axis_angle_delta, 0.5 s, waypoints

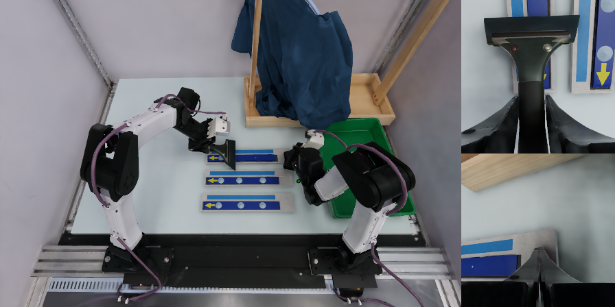R 369 -174 28, 92 14 -36, -1 -92 -39, 0. L 364 109 78, 3 -59 -80, -100 0 -3, 28. Camera -126 11 858, 51 2 -86, 1 -100 -2

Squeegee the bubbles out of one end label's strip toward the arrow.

right position: -0.4 -0.1 -0.8; rotation: -0.25 0.94 0.25 2.0
left position: -1.7 7.6 -1.5; rotation: 0.87 0.49 -0.02 9.3; gripper: 0.0
